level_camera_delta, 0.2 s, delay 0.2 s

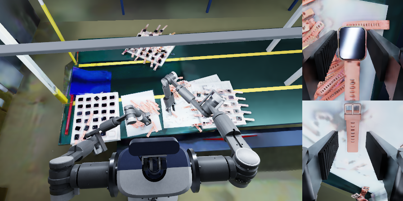R 166 1270 594, 24 95 -20, 64 0 77, 34. L -23 1213 494, 33 93 15, 38 2 -92, 35. Camera 1314, 0 88 48, 100 0 0

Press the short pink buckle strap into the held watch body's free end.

R509523491500499500499 L502499499500500500465
